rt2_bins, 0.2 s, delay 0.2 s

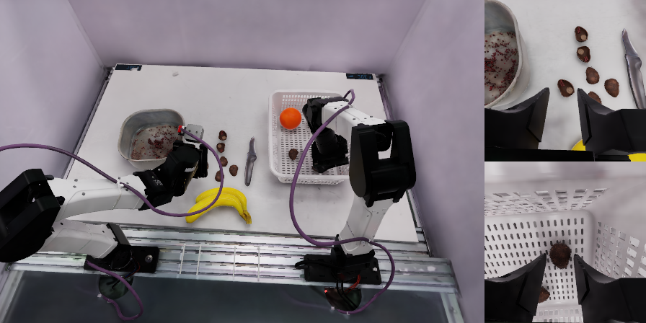R 310 -275 41, -4 -42 -91, -100 7 1, 40. L 289 116 94, 90 -12 -42, -14 -99 -1, 43. Camera -164 -49 821, 52 3 -85, 5 -100 -1

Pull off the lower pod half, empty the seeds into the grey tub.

0 128 128 128 128 129 128 179 128 128 128 128 128 128 124
